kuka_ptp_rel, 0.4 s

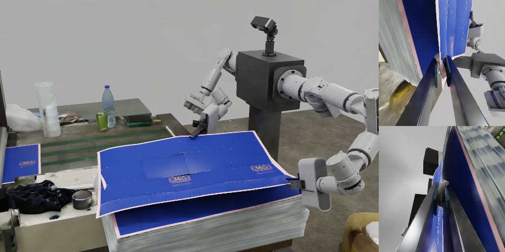R joints -55 101 19 -102 -23 65 125, 427 117 287, 79 58 -22, -3 -31 -95, 9. L joints -143 -2 -22 58 27 112 30, 233 583 267, -1 -91 -41, -5 -41 91, 10. Camera 985 1615 924, -32 -88 -34, -94 34 0

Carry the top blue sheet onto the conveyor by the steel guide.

R: PTP_REL {A1 3.66, A2 0.62, A3 -0.09, A4 -1.31, A5 2.31, A6 3.22, A7 0.10}
R: GRIP(0.0)
L: PTP_REL {A1 -1.81, A2 1.41, A3 -1.06, A4 1.53, A5 -1.52, A6 1.24, A7 -2.62}
L: GRIP(0.0)
